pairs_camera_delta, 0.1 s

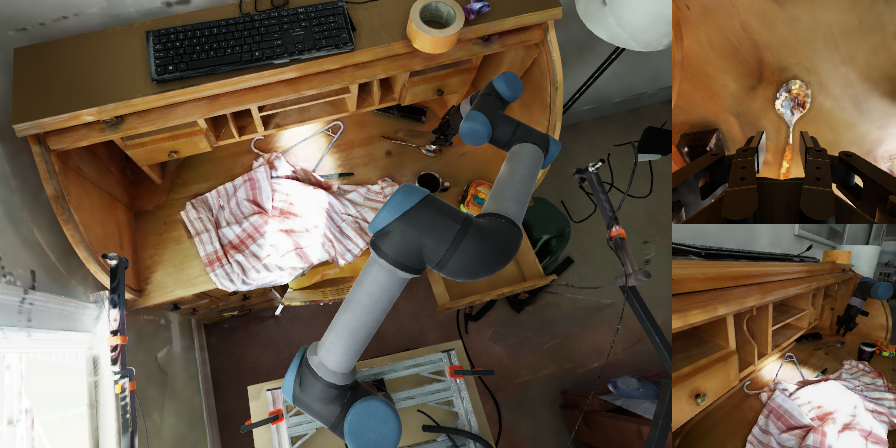R 310 -273 1167, -37 21 91, -29 90 -32, 32. Camera 1260, 0 -33 -94

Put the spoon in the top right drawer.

position x=-27 y=+1 z=-2 rotation rx=+0.4 ry=-0.2 rz=+2.3 grip=-1
